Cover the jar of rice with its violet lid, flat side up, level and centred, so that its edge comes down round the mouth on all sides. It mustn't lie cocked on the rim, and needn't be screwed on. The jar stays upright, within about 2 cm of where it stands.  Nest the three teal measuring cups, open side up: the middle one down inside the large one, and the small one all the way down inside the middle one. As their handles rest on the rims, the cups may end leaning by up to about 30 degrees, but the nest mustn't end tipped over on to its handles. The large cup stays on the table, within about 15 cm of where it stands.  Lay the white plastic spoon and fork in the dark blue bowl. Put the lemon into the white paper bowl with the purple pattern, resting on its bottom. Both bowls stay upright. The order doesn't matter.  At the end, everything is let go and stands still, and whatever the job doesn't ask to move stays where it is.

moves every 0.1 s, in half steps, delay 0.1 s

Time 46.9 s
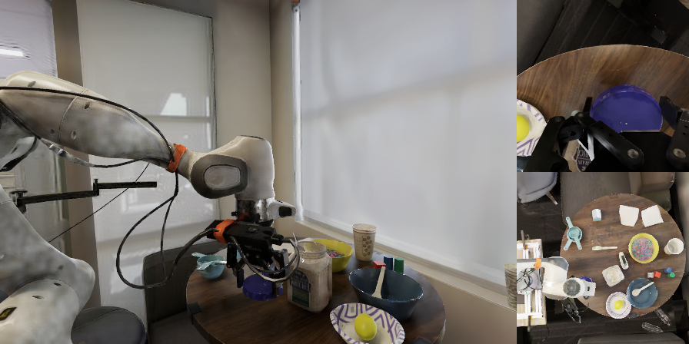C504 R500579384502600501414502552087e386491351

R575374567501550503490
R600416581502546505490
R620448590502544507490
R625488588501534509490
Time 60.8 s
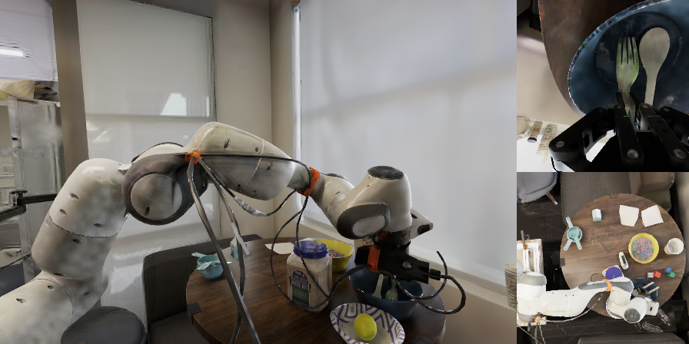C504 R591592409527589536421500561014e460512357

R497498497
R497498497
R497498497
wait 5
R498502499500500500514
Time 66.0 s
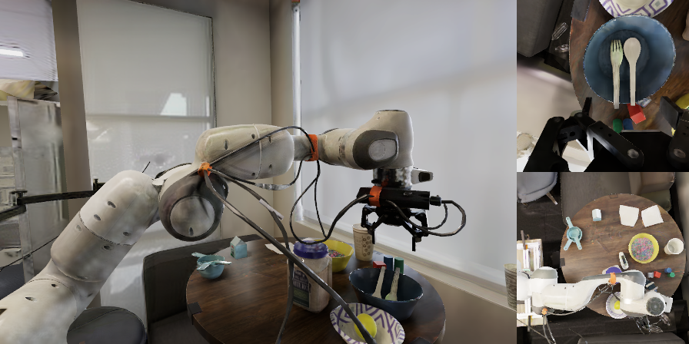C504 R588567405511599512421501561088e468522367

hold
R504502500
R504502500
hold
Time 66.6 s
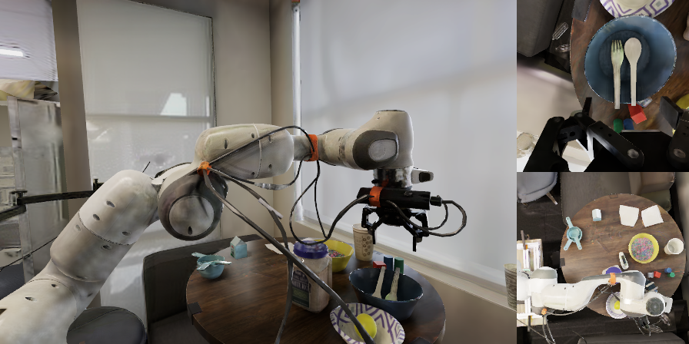C504 R589567405511599512421502561088e468522367

done
